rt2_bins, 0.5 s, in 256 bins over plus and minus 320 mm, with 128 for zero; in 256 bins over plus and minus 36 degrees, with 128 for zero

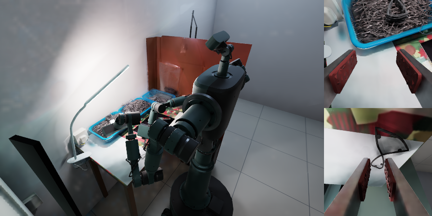R 316 199 37, -10 52 -85, -98 -20 0, 16. L 499 283 147, 61 -19 -77, -29 -96 0, 46. Camera -176 701 826, 48 -67 -56, -81 -59 0

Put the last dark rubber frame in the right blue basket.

0 128 128 124 128 128 127 210 128 128 128 128 128 128 121
